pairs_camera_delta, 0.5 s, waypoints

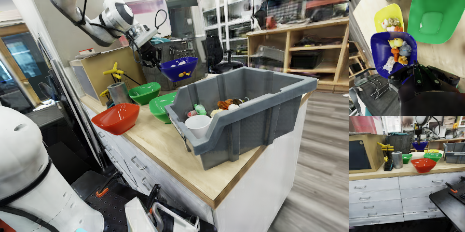R -73 -241 820, 56 66 50, -76 65 -1, 3. Camera 357, -22 -86 -46

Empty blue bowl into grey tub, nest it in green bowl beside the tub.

position x=+13 y=-23 z=-43 rotation rx=+6.7 ry=+14.7 rz=+13.8 grip=-3
